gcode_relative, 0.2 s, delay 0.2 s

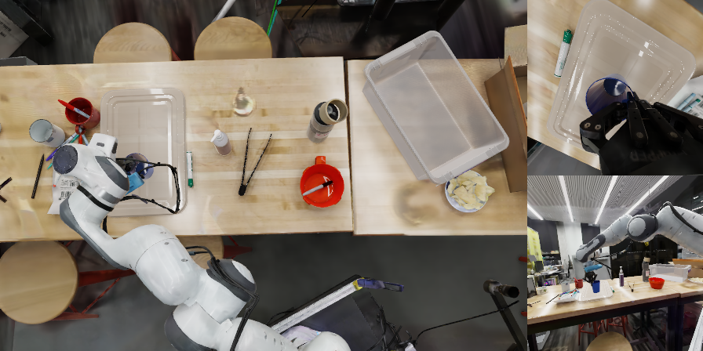R 731 187 87, 0 -11 -99, 0 99 -11, 4. Camera 349 -83 1401, 12 -7 -99, -50 -86 0

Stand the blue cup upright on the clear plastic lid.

G91 G1 X0.2 Y-0.2 Z0.2 A0.1 B-0.2 C-0.1 S39.9
